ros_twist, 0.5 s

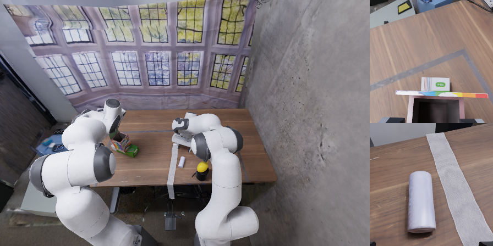R 526 -98 84, -48 21 -85, 37 93 2, 71. L 576 365 289, 19 33 -93, 90 -43 3, 37. Camera -127 -64 1117, 66 -4 -75, -5 -100 1

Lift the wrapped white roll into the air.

right_twist: {linear: {x: -0.002, y: -0.002, z: 0.002}, angular: {x: -0.01, y: 0.00, z: -0.01}}
right_gripper: {position: 0.072}
left_twist: {linear: {x: 0.056, y: 0.088, z: -0.062}, angular: {x: 0.00, y: 0.00, z: 0.01}}
left_gripper: {position: 0.036}
